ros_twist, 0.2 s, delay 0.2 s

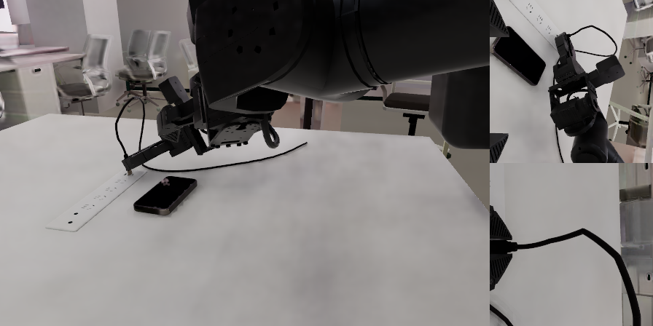R 677 7 37, 88 -1 -47, -2 -100 -1, 15. L 414 223 190, 40 -75 -53, -89 -46 -1, 99. Camera 242 768 362, 19 -91 -37, -98 -21 0

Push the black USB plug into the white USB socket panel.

right_twist: {linear: {x: 0.005, y: 0.001, z: -0.005}, angular: {x: 0.00, y: 0.00, z: 0.00}}
right_gripper: {position: 0.000}
left_twist: {linear: {x: 0.000, y: 0.000, z: 0.000}, angular: {x: 0.00, y: 0.00, z: 0.00}}
left_gripper: {position: 0.100}
